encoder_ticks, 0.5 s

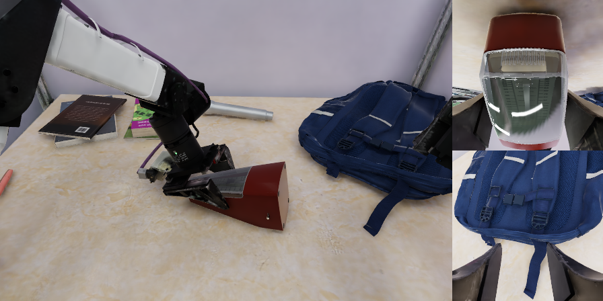R joints -1 38 24 -5 17 24, 283 -347 182, 89 -30 -34, -40 -87 -29, 50. L joints -31 123 85 -45 26 -105, 313 -5 39, -14 -43 -89, 95 -30 -1, 68. Camera -97 -4 464, 79 0 -62, 1 -100 1
2040,2478,2322,1986,2241,2317,50,1697,3445,3012,1537,2345,849,68

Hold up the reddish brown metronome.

2040,2478,2322,1986,2241,2317,48,1692,3372,3033,1489,2305,919,27
